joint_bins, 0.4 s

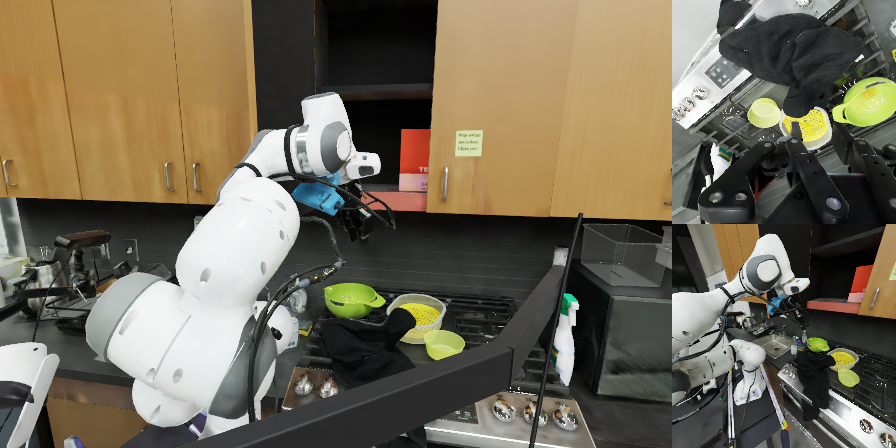R joints 29 -77 -26 -140 -37 90 33, 281 -154 632, 39 -6 -92, 39 92 10, 36. Camera -487 -521 861, 85 48 -22, 49 -87 0

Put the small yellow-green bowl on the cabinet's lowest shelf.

130 134 67 114 80 186 114 104
